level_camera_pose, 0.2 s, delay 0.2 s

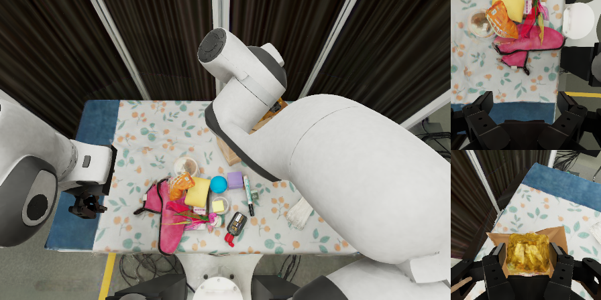R 131 610 426, 49 84 23, 43 0 -91, 57. L -290 562 137, 2 100 -1, 0 -1 -100, 85. Camera 873, -1 92 39, 100 1 0
R533652357549584523543500409057 L428641284502600499500499400085

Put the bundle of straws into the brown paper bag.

R533651356548585522543499410057
